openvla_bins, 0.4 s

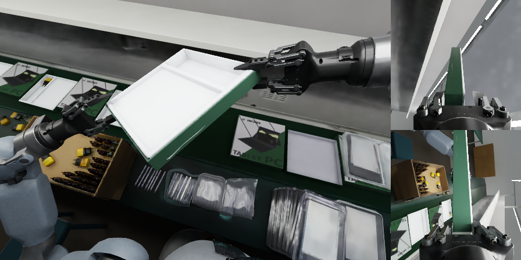R 92 -109 369, -89 -4 46, -33 -64 -69, 32. L -198 -65 457, 90 -43 -3, -33 -64 -70, 52. Camera 932, 0 -52 -85

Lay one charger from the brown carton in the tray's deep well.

128 128 129 128 128 128 51 128 128 128 128 130 129 160
